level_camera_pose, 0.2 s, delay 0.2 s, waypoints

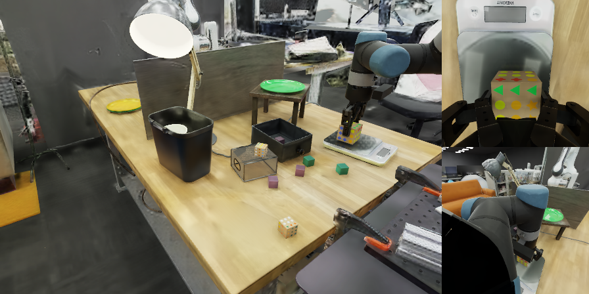R 428 395 822, 0 100 0, -71 0 -70, 52. Camera 466, -1 48 87, 100 2 0
R607599456500600500429500430052

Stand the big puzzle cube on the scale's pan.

R607600455500600499429500430075
